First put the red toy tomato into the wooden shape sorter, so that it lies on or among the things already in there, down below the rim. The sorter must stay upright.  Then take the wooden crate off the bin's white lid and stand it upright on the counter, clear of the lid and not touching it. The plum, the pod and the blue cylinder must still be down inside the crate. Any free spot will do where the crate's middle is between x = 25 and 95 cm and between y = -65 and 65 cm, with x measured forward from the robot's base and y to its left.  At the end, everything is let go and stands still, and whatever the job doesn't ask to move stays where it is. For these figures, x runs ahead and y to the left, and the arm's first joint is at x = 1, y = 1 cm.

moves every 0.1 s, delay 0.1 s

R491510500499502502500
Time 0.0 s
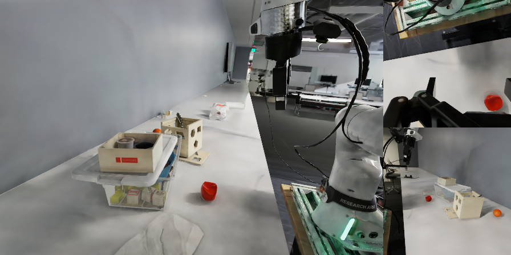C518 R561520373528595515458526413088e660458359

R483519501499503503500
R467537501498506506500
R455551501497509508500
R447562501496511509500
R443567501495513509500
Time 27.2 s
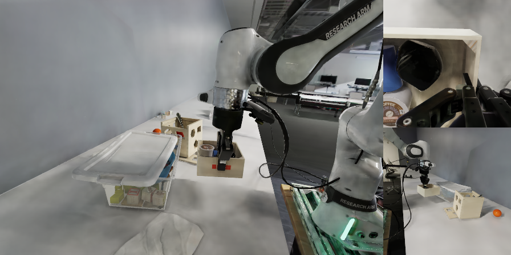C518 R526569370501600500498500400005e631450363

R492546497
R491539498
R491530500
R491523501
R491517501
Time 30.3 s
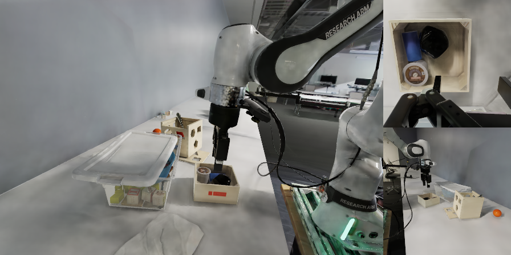C518 R522564371499600504496503400079e632450363

R508487492496497499500
R507491492496497499500
R507494492496497499500
R507495492496497499500
R507495492496497499500
R507495492496497499500
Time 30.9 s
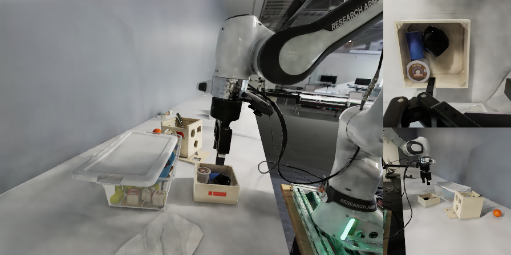C518 R523561371499600504496504400088e635450362

R506495494496497500500
R504496496498498500500
R503498498
R502500500
hold
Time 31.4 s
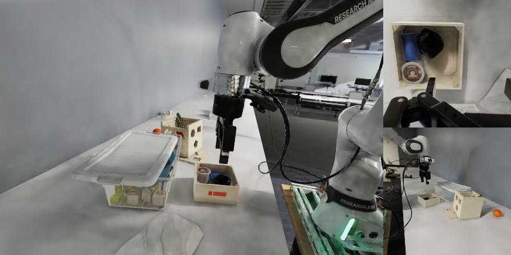C518 R524559369499600500499500400088e636450362

R501502501
R501502501
R500502501
hold
hold
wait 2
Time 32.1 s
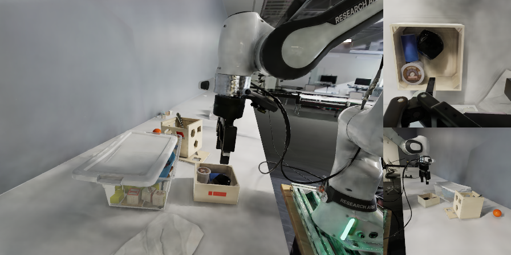C518 R525560369500600500499500400088e637450362

hold
hold
hold
hold
hold
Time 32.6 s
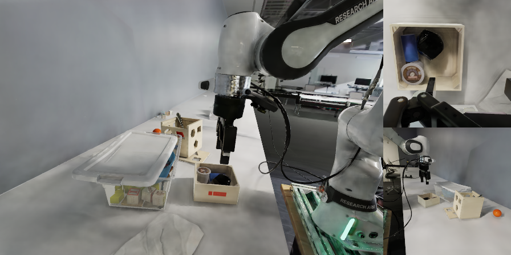C518 R525560369500600500499500400088e637450362

hold
hold
hold
hold
hold
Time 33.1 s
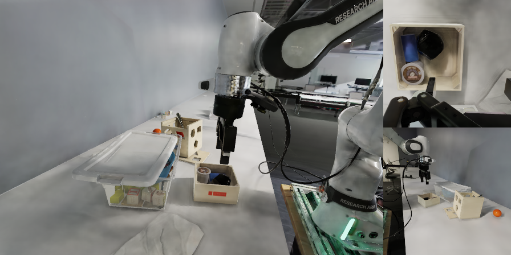C518 R525560369500600500499500400088e637450362

done
